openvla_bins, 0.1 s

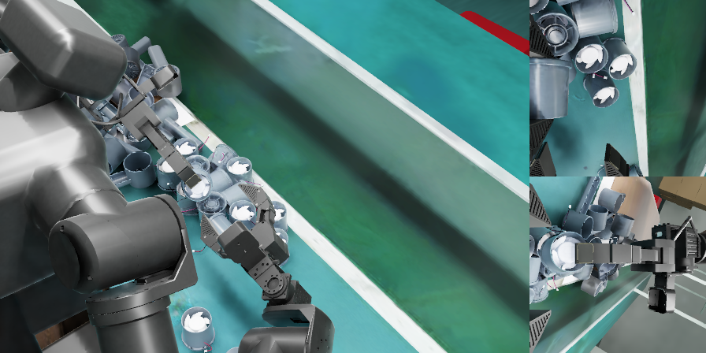R -73 49 1298, -45 -51 73, 76 -65 1, 80. L -136 6 1366, 64 75 16, 12 11 -99, 55. Camera 1137, 0 -69 -72

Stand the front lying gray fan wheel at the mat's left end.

128 127 128 128 128 128 188 130 129 125 123 132 129 99
